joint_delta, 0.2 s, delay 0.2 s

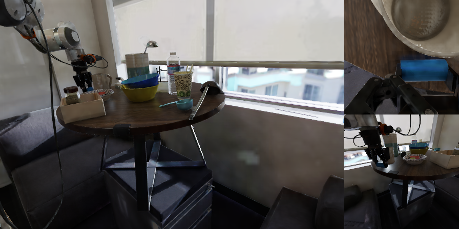R joints 22 32 15 -83 -17 111 -77, 601 362 15, 7 -12 -99, -87 -50 0, 60. Camera 55 -615 228, 75 56 -35, 58 -81 -6

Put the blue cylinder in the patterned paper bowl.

R501494500497501496500460
